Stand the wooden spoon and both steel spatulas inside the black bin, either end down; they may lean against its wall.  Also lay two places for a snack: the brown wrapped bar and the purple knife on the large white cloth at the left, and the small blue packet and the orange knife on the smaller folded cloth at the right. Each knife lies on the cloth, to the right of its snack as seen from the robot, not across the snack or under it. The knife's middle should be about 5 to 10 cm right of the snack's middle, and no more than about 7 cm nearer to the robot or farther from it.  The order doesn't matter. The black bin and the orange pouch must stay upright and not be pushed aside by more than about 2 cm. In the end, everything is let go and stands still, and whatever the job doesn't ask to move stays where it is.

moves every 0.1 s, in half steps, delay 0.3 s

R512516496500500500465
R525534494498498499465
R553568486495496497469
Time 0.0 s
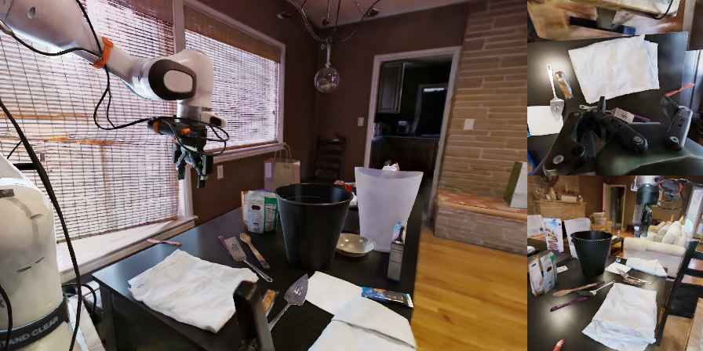C512 R446550430488599504421488561089e376461340

R581598480492492495479
R606624474485488493489
R617640472483486494500
R623646473480484494500
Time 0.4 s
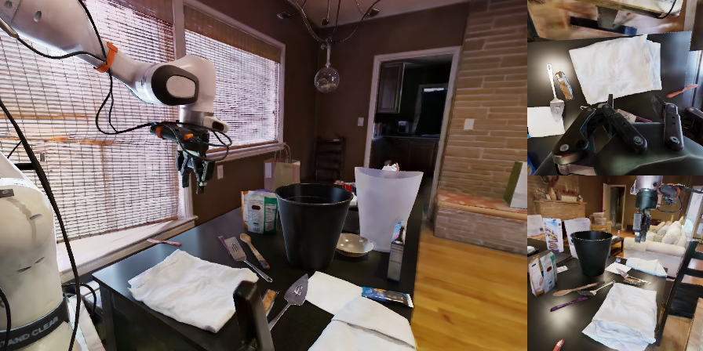C512 R450556429489599503421490560055e380460343

R626648475478482493500
R630644477478482493500
R632642481477482495500
R632642481477482495500
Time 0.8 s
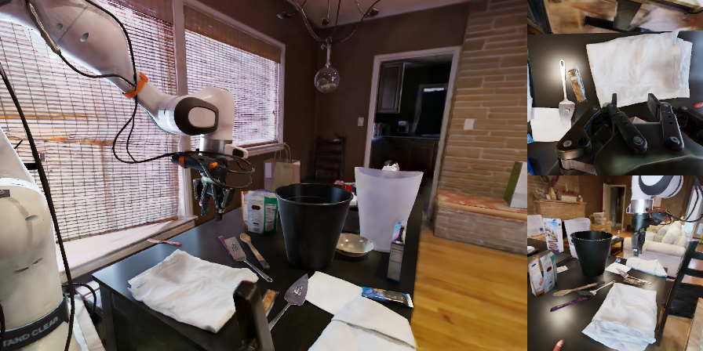C512 R465577423492599493417497556053e392459356

R635644480477482495500
R631642483477482495500
R627638482479482496500
R610624486483486497500
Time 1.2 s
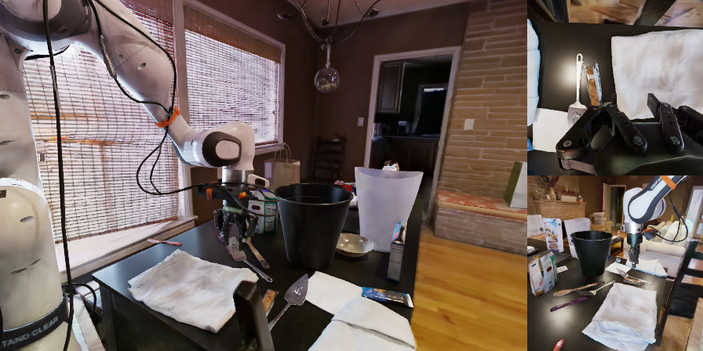C512 R481598419495598482413505549053e410463371

R595610488486488496500
R569584491490492496500
R551562494495492497500
R534532498498494496500
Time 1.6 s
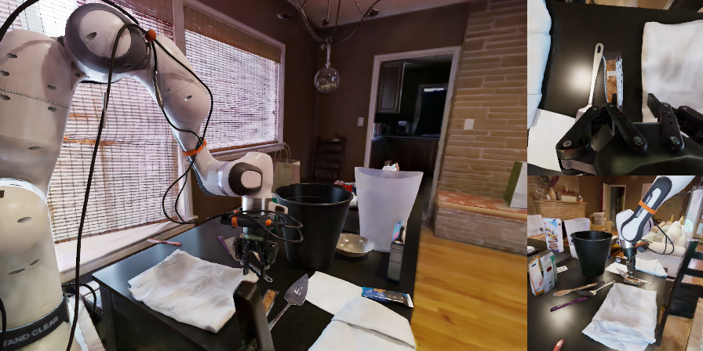C512 R495617415497596472410510543053e425472384

R526512500500496496500
R522500499
R519494500
R519494500
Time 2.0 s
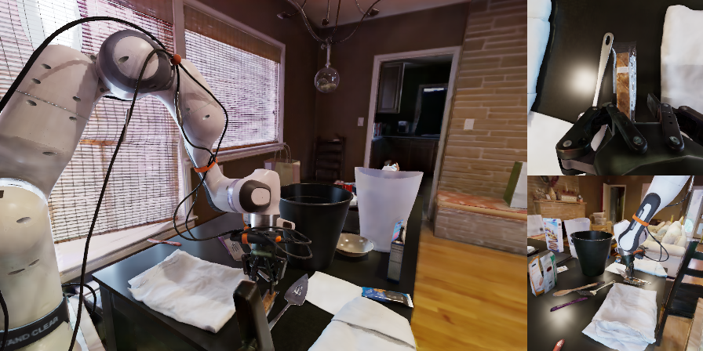C512 R499626415498595470409511541053e431478389

R517494499
R513496499
R508498498
R504500498
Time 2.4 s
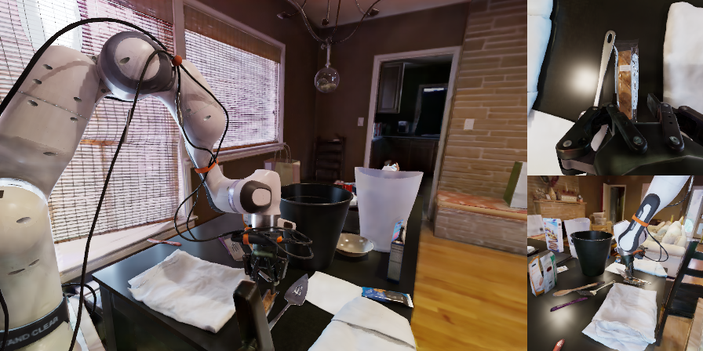C512 R500625415499596470409511540053e432478389

hold
hold
hold
hold
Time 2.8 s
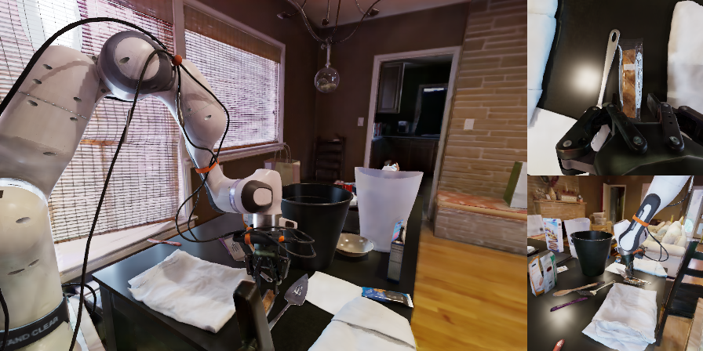C512 R501625415500596471409512540053e432479389

R503514495
R506530490
R506540490
R505544489
R501538494
R501528498
R502520501
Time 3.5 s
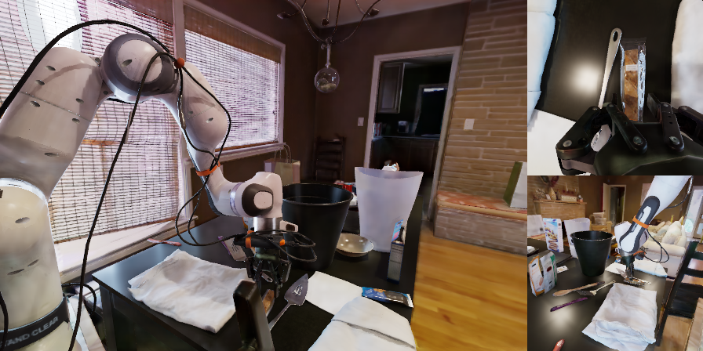C512 R502629413500596471409512540053e433480389

R503516502
R503514502
R503514502
R504516500
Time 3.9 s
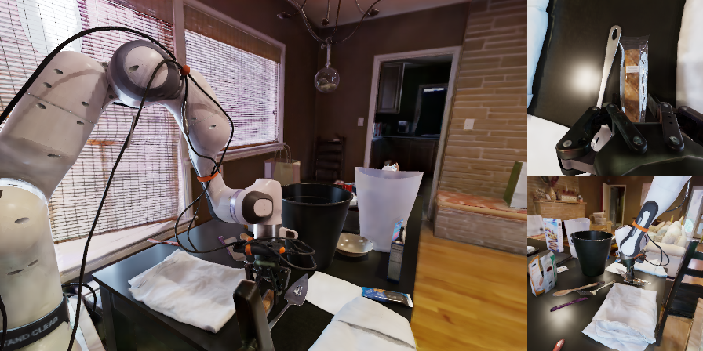C512 R502632413500596471409512539053e435482390

R504518500
R504516500
R504516500
R504516500
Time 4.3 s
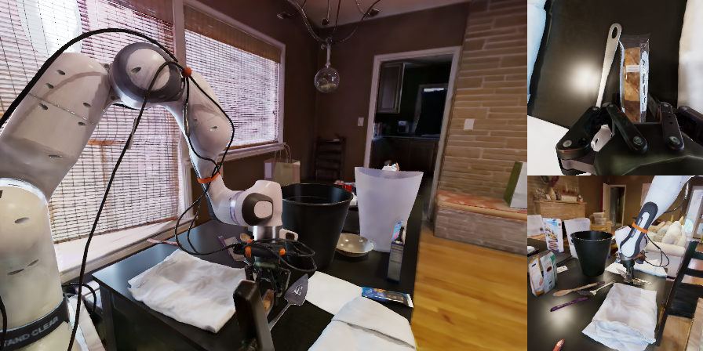C512 R502633413500596471409512539054e436482391

R504516500
R504516500
R504516500
R504516500
R504516500
R504508500
R504502500
R504502500498500499460
R502502501498500499460
R500502500497502501460
R498500499497502501460
R497500498497502501470
R497500498497502501474
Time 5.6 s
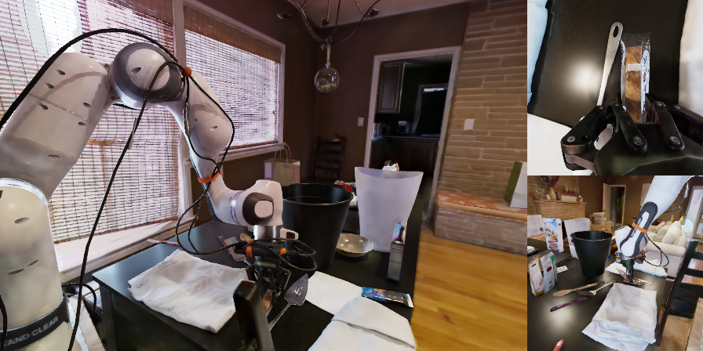C512 R502633413500596471409512539030e436482391

R497500498497502501474
R497500498497502501474
R497500498
R497500498
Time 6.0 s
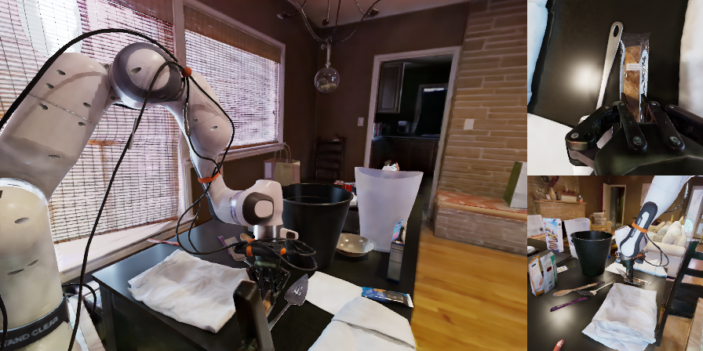C512 R502633413500596471409512539026e436482391

R497500498
R497500498
R497500498
hold
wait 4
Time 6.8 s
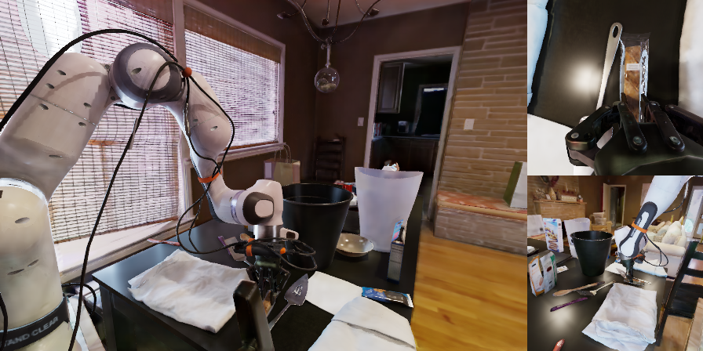C512 R502632413500595470409512540026e436483391

R496478500
R494456501
R469422516500504500490
R445388532503510499490
R401380556504518498490
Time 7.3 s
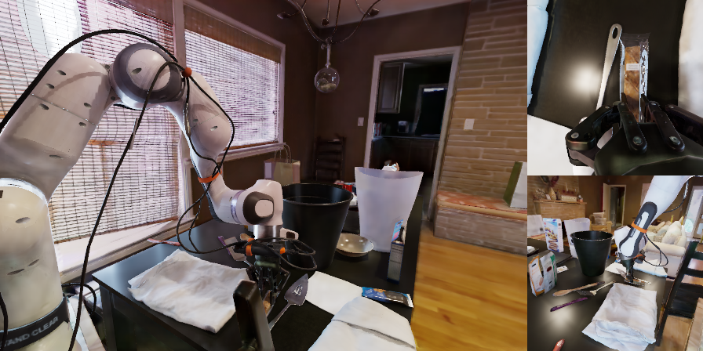C512 R502632413499595469409512540026e434482391

R360388573506524499490
R326410582507528500490
R313428584509530501490
R313446581508532503490
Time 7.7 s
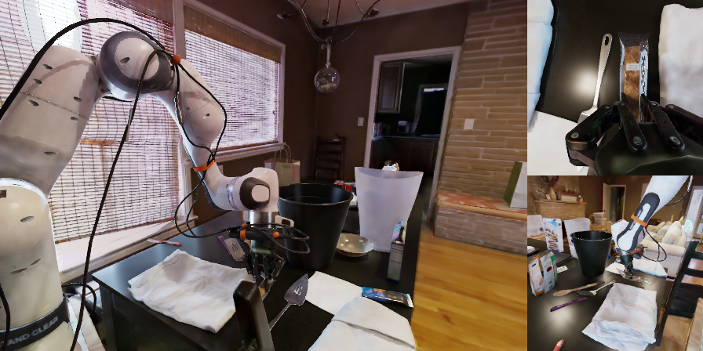C512 R496622417499594467411514544026e429477390

R318456577508532503490
R321468575506534501490
R325478577506534501490
R359516560506528501490
